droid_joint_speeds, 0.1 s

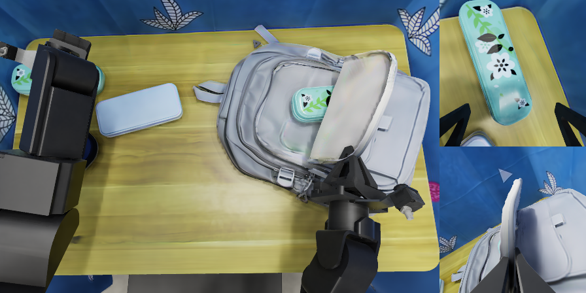R joints 1 6 -4 -118 -24 -23 33, 437 -294 182, 96 -17 -20, -24 -88 -42, 5. L joints 51 -1 -14 50 42 81 -30, 620 279 94, 37 41 -83, 92 -30 26, 98. Camera 354 -90 644, 19 4 -98, 4 -100 -4

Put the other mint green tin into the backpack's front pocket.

[0.00, 0.00, 0.00, 0.00, 0.00, 0.00, 0.00, 1.00, 0.18, 0.00, 0.26, -0.28, -0.05, -0.02, 0.02, 0.00]
